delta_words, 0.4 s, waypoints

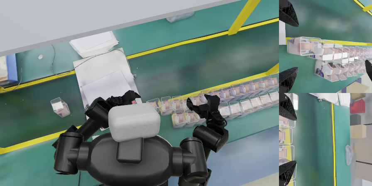R 339 1038 395, -15 56 82, 98 -2 20, 92. L 36 1104 360, 74 64 20, 27 -1 -96, 92. Camera 1284, 1 93 37, 100 -1 0

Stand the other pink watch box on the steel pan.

L left 160 up 13 near 11 ccw 12 close 1
